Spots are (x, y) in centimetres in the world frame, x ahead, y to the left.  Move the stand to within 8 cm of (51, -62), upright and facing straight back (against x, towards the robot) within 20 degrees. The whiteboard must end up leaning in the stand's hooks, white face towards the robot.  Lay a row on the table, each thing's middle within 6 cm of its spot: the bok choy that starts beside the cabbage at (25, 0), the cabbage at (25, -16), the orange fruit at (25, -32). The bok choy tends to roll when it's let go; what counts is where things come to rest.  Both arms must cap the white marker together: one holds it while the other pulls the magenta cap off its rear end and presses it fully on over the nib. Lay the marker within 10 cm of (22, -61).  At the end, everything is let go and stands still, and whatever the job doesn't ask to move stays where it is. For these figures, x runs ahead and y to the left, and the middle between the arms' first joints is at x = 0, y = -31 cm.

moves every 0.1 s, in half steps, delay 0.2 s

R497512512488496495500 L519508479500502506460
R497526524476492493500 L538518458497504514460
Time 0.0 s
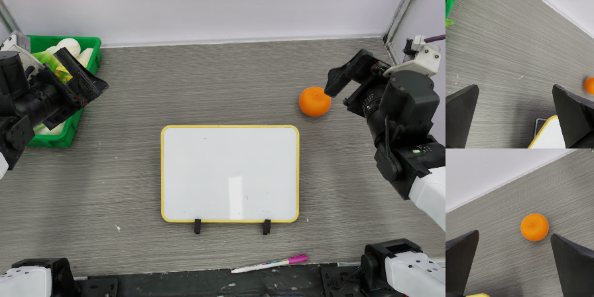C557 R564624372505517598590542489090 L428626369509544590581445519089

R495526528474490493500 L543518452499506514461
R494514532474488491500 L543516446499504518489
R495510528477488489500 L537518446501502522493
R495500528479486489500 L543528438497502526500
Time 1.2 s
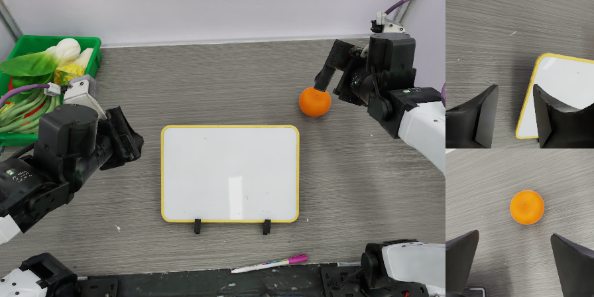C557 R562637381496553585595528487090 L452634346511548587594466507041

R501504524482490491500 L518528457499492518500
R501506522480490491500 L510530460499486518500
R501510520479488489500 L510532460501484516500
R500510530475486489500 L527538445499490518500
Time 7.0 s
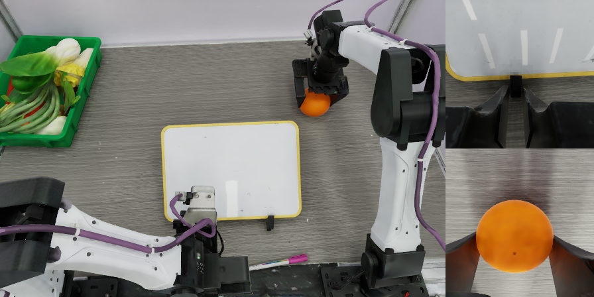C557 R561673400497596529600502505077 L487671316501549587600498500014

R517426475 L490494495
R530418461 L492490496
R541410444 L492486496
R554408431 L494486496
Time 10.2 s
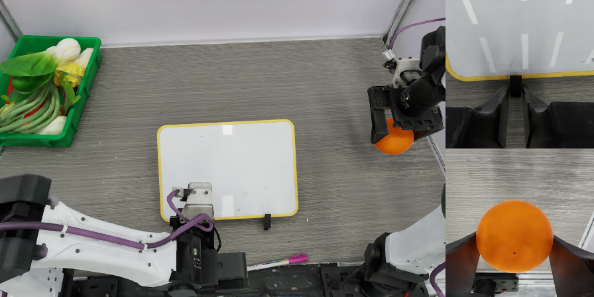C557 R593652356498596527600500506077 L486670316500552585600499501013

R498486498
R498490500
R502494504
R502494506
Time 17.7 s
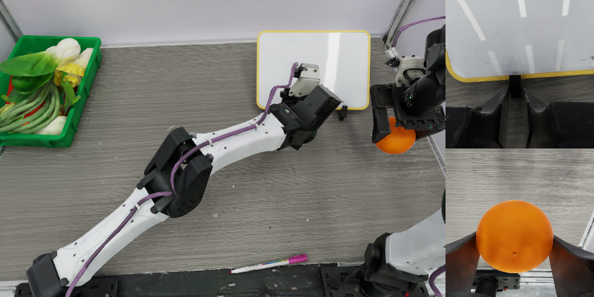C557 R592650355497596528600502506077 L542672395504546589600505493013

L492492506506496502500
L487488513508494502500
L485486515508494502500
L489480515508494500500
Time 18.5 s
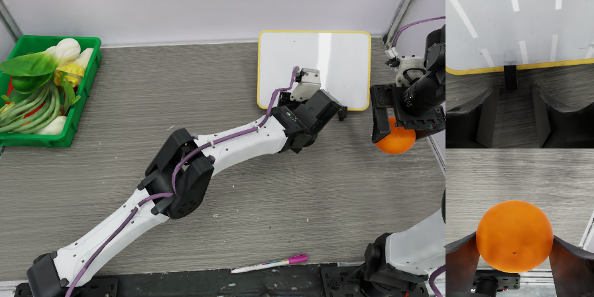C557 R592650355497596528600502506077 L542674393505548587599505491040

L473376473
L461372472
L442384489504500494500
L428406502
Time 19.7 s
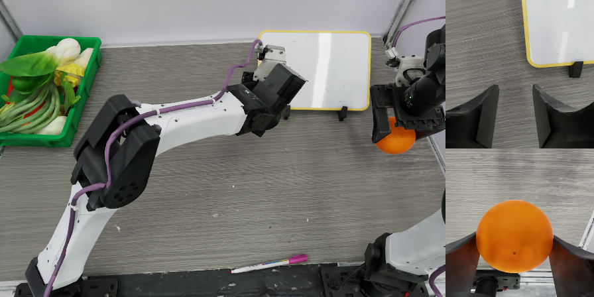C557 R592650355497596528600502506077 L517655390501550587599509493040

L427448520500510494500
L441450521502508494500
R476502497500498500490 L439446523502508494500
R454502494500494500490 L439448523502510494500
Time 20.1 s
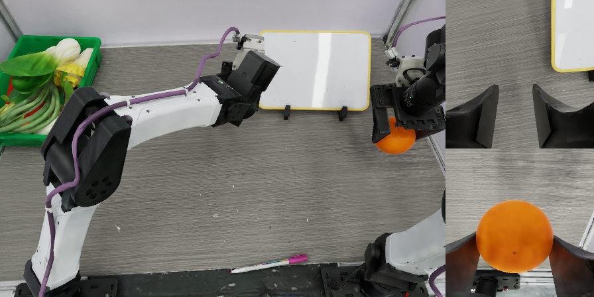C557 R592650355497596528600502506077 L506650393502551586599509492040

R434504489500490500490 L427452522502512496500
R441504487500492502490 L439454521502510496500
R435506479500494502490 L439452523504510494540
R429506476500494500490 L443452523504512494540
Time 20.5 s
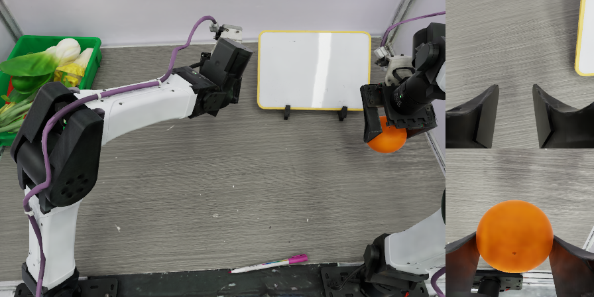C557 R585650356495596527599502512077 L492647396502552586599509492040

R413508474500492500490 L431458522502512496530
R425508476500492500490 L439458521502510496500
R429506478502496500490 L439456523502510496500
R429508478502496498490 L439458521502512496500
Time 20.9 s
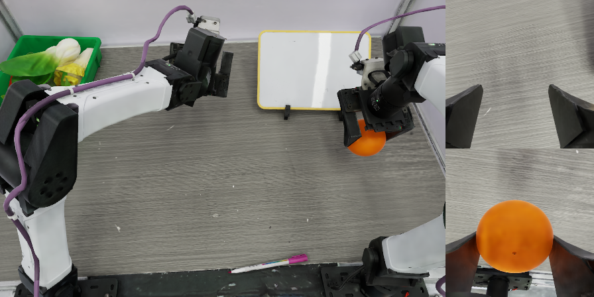C557 R575650354493596526598503518077 L483644399503552585599508492079

R419510478502494498490 L429460522502512496500
R431508478 L439464519502512496500
R435508481502498500490 L439464521502512496500
R433508481500498498490 L441464521502514498500
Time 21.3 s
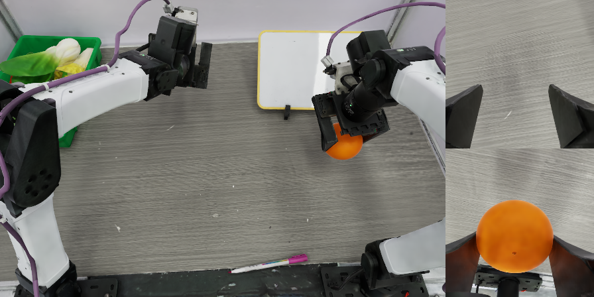C557 R562651352491596526597502525077 L472642402503553584599508491080

R421510478500494498490 L429466522502514498500
R433512481 L439466519502512498500
R435512487500496498490 L437466519502512498500
R432510491502498498490 L441468517502514498500
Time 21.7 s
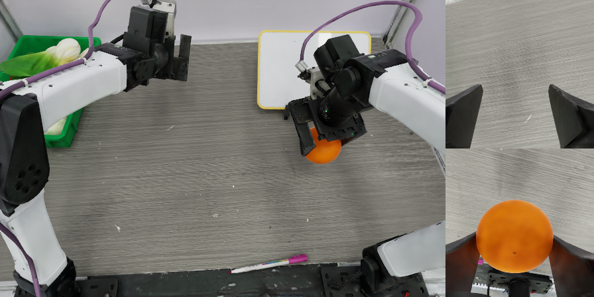C557 R551651349490596526595502530077 L461640406504554584599508491080

R418508490502494498490 L431468520500516498500
R428502494504496500490 L441466519502514498500
R428500498504496500490 L439462521502514498500
R428500498506498500490 L443456525504514498500
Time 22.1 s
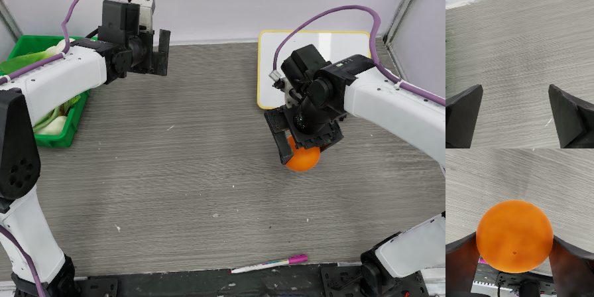C557 R537653346489597523593502537077 L447640410504556583599508490080

R416502496504494500490 L434452531504516498500
R428502494504494500490 L443458527504512498500
R432506497504496500490 L443470527502514500500
R432508497504496500490 L443484527498516500500
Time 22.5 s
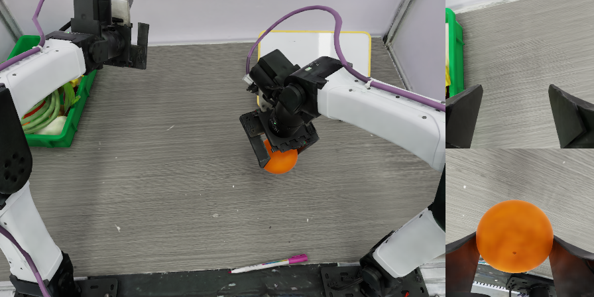C557 R528654345488597523591502541077 L437637413505555583599508489080

R420512496504494500490 L432490531496516500500
R432510497504496500490 L443492527496514500500
R438518497504498500490 L441492525498512500500
R444526499506500500490 L445492523498514498500
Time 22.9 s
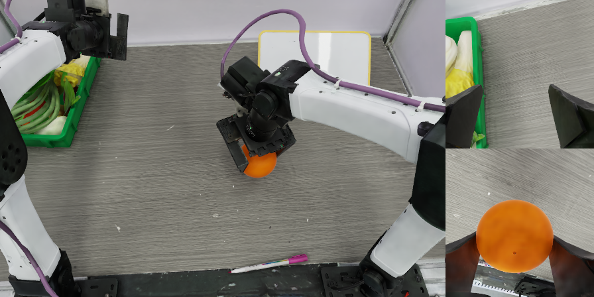C557 R515656343486597522589502546077 L424635417505555583599508489080

R436536501506498500490 L432490529498516498500
R446530499 L441492525498514498500
R452536502 L439496525498512498500
R460538506506504502490 L443500523498514498500
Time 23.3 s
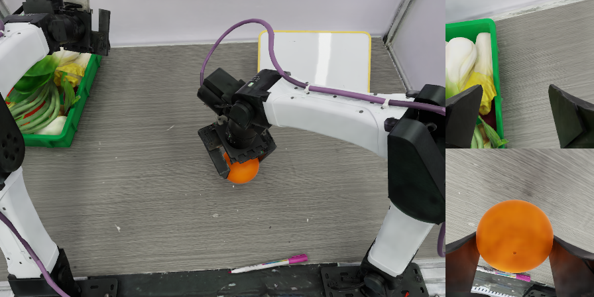C557 R508660342487597521588502548077 L415635420506556583599508488080

R460546508508504502490 L437500527500514498500
R464542506506504500490 L441498521500512498500
R476534505506502500490 L447500515500512496500
R488522505506502500490 L463496514500514496500
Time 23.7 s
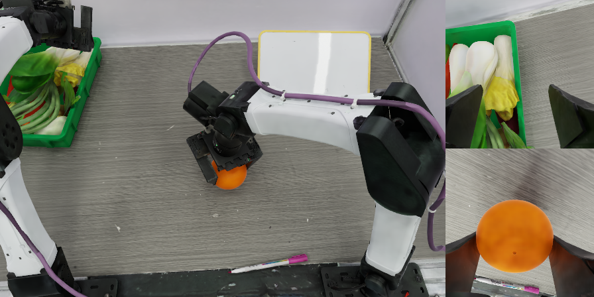C557 R502667342486597521588502548077 L404636424506557582599509487080

R494516506506502502490 L469494516502514496500
R498516502 L471494515502512496500
R502518498 L475496511502512496500
R508522494 L482494509502512496500
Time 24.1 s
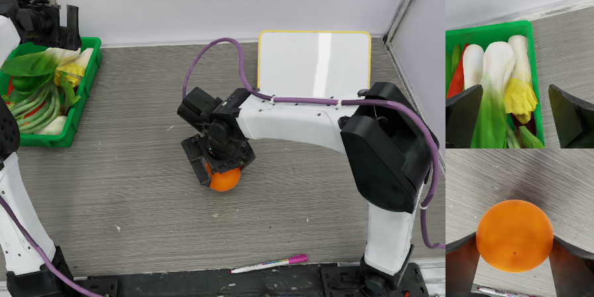C557 R499670343485596523588503548077 L396637426506557582599508487080

R510524493500502494490 L486492509502512496500
R512526491500502494490 L486492509502510496500
R512526491500502494490 L486492509502510498500
R512524491500502494490 L484492507502510498500
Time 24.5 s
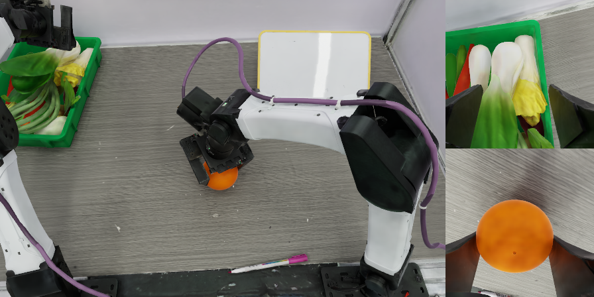C557 R498670344483596524588503548077 L393638427507557582599508486080

R510522491500502494490 L488492505502510496500
R510518491500500494490 L494492504502510496500
R510518491500500494490 L500490504502508496500
R512516491500500494490 L502490504502510496500
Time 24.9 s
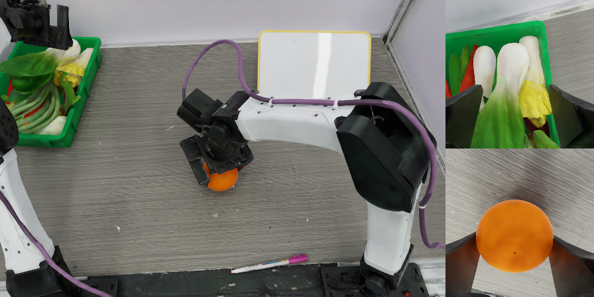C557 R498671344483596524588503547077 L390638428507557582599508486080

R512516491500500494490 L502490504502508496500
R512514491498500494490 L504490504502508496500
R506508494 L502492502502508498500
R502504498 L502496500500506498500
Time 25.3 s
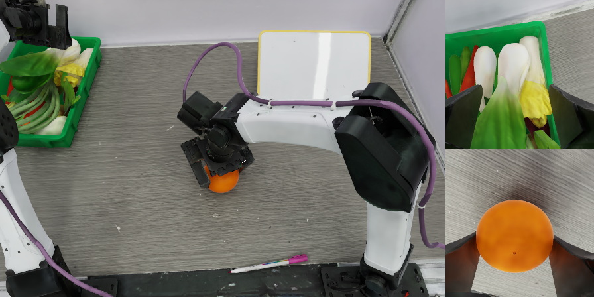C557 R499673343485596524588502548077 L390637429509557582598508484080

hold
hold
hold
hold
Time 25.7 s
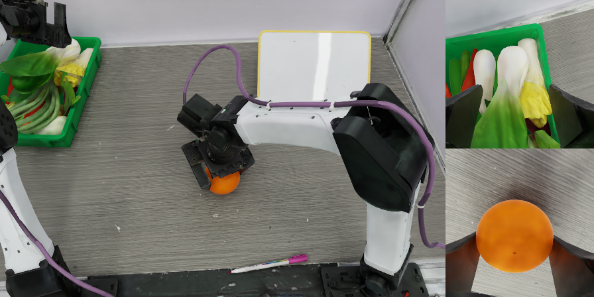C557 R499673342486596524588501548077 L390637429511556582598507482080

hold
hold
R502500500500500500514
R502500500500500500514
R502500500500500500513
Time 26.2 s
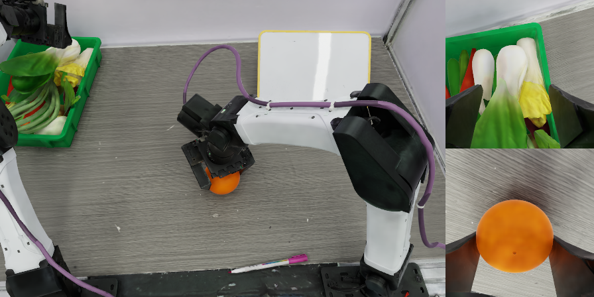C557 R499673342486596524588501547077 L391637429512556582598506481080

hold
hold
hold
hold
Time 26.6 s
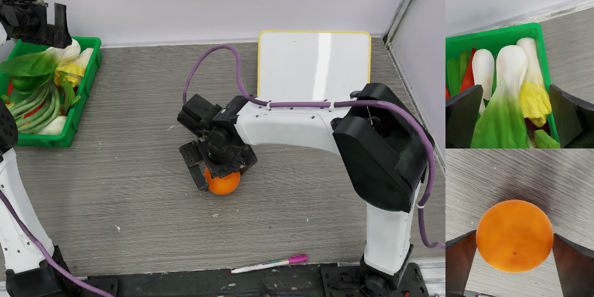C557 R499674342486596524588501547089 L391637429512556582598506481080

L495522520496498502500
L490544538492498502500
R502470496 L487566549490498501500
R504440492 L492584546484500501500
R504432492 L501572526486500501500
R501404488502496504500 L505550516490500501500
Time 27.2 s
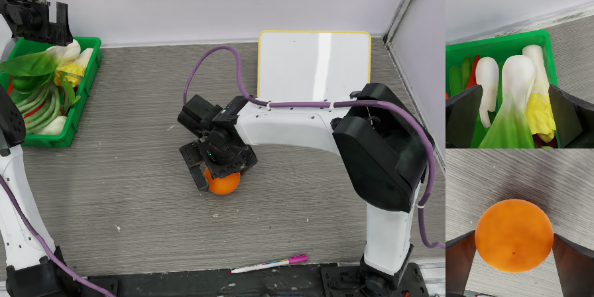C557 R500674342487596523588501547089 L388642435511557581598507482080

R497384482506492506500 L508534504494500502500
R499376476506488506500 L507522510
R504398456504474506500 L507530514
R513426441502462504500 L507542518
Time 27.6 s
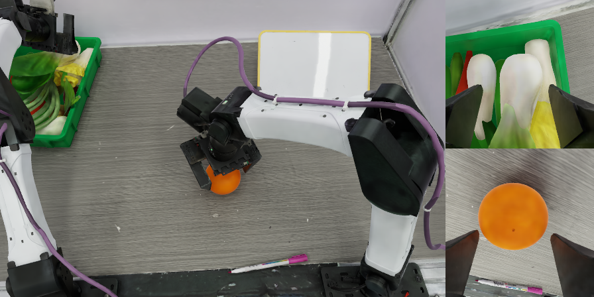C557 R501663339487597522587500549089 L387652437510562578598505483080

R518456427500452500500 L507532518
R520476417498444500500 L509518514
R518488415496442500500 L509506512
R516490417496440502500 L511502511
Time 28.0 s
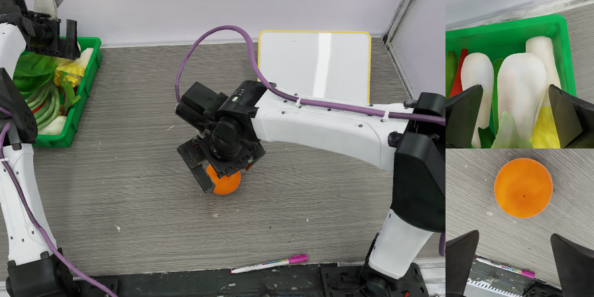C557 R503656331484596522577499563089 L386657438510563577598505483080

R512486421496440504500 L512504507502502502460
R508484422498440506500 L512504507502502502460
R506484422496440508500 L512506505502502502460
R506486420496440508500 L506506502500502502460
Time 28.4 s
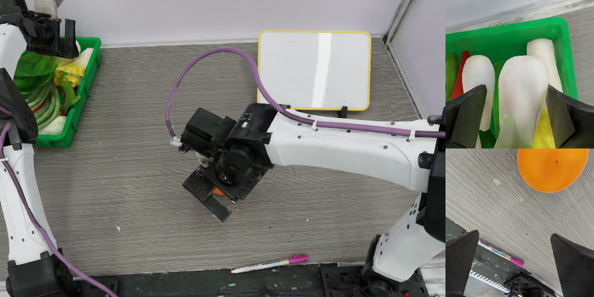C557 R507657322482597516561498579089 L387657439510562578598505483058

R506488422496440508500 L502504500500500500460
R508490422496440506500 L504498500500500500460
R514494425496440506500 L490484501502496508490
R518498427496440506500 L476472501501490518490
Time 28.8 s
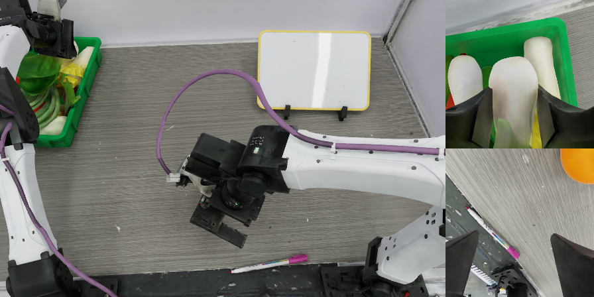C557 R510657310479597509534498594089 L387658440510562578598507482045

R531506434494440506500 L464458502503486526490
R539512438494440508500 L452444504502482534490
R553520449494442508500 L452414498504484530490
R558526455494442508500 L454388494505486524490
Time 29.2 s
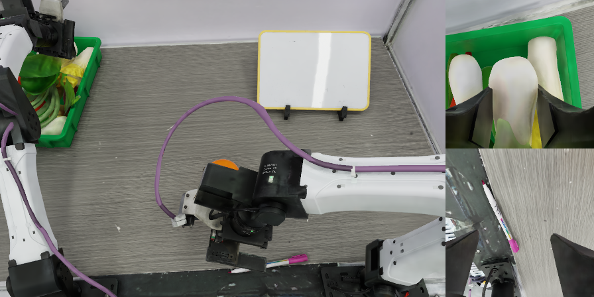C557 R515659302479598504511499599089 L386658440504563577598513485045

R540518466494454508500 L465408488503490516490
R515506477493468510460 L482414469499494510490
R493496484493480510460 L497434448494496504490
R487494487493486510460 L505430434492498502490
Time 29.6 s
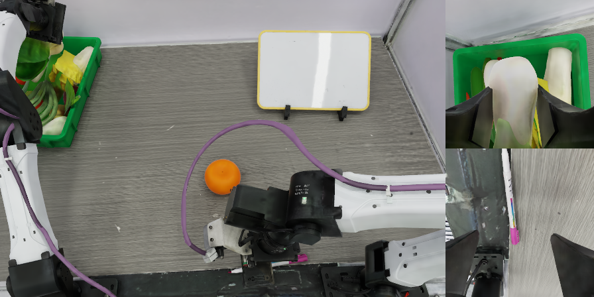C557 R525663297480598498489499599084 L382644441492559580597525491045

R489494487494490508484 L503412444
R491494488494492508489 L502390454508498504490
R491494488492494506500 L504398458510498505490
R493494488494494506500 L506422454
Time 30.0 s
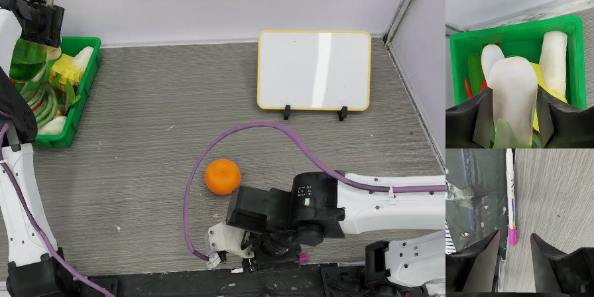C557 R525664297479598497484499599037 L383642435492564577597524490044

R494494492496496504500 L506432458
R494494496 L506434468506498502490
R496496498 L505434474508498502490
L505436476508498502490
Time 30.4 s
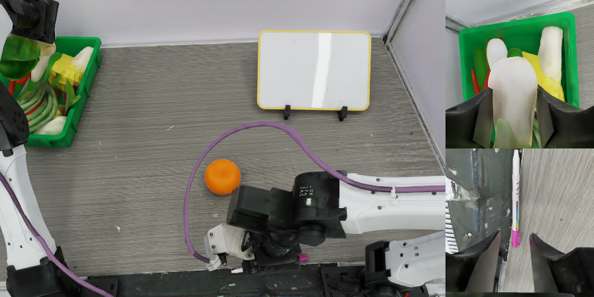C557 R524663296477597494482502598036 L384636430492564577597524490044

L505438476506498502490
L505436478508498502490
L505438476506498502490
L503442476506498500490
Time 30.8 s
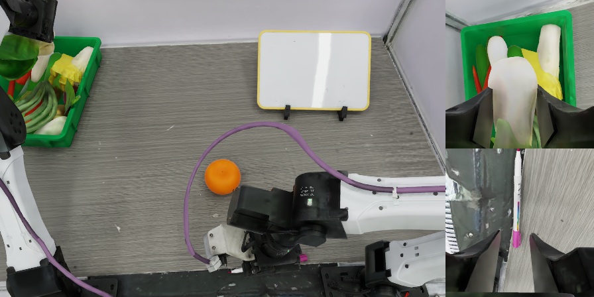C557 R524663295477597494481502598036 L385634428491563577596525490043

L503446478506498500490
L501454480
L501458482
L501458484
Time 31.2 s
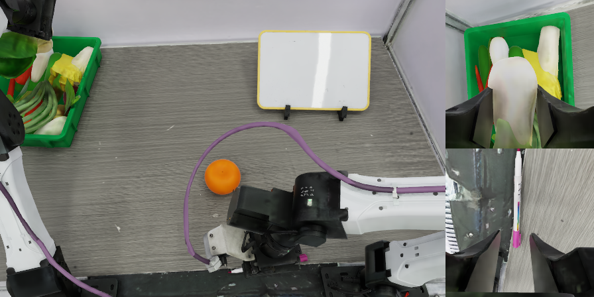C557 R524663295477597493481502598036 L385631427491563577596525491043

L501458484
L501460486
L499470490
L498488494
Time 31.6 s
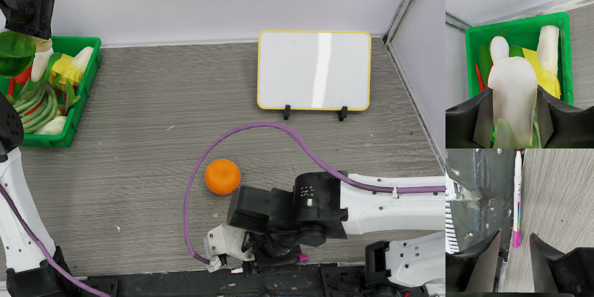C557 R524663295476597494481502598036 L385628426491562578596525491043

L498506498
L498514500
L498512502
L498510504
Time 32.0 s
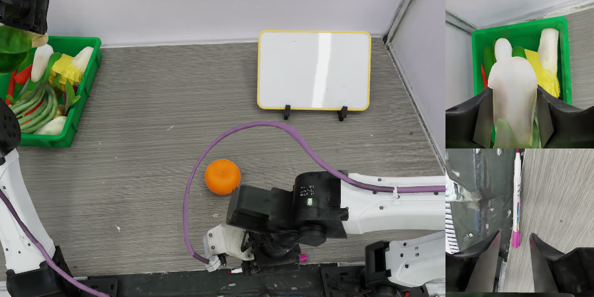C557 R524663295476597494481502598036 L386625425491561579596526491043

L498510504
L498510504
L498510504
L500508504
L500508504
L500508504
R506522502503502484500 L505510482500500502490
R512542503506502468500 L512508461502498504490
R518560505508502456500 L519504433506496506490
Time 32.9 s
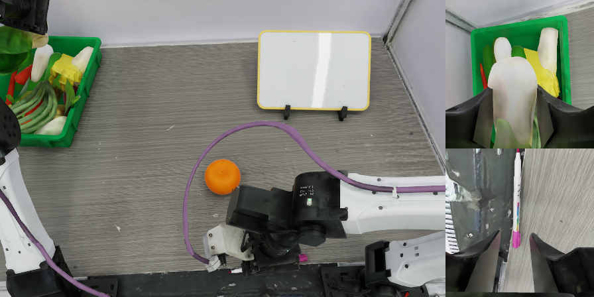C557 R523663295477597494481502598036 L386626425491561579596525492043

R524562507508504452500 L522466419517494511490
R520542509510506464500 L519424447527496511490
R514526509507504480500 L518412455533496514490
R512518505504504492500 L518426455533496514490
